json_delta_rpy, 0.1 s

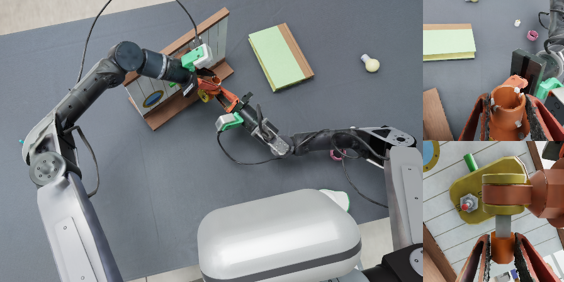R 526 -50 168, 83 55 11, 14 -39 91, 18. L 524 -27 245, -17 -80 -58, -98 9 17, 29. Camera 164 69 1029, 26 -7 -96, -25 -97 0

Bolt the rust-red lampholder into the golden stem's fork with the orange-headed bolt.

{"right": {"rotation": {"roll": -0.2, "pitch": 0.4, "yaw": 0.4}, "grip": 0.00}, "left": {"position": {"x": 0.1, "y": -0.5, "z": 0.3}, "grip": 0.10}}
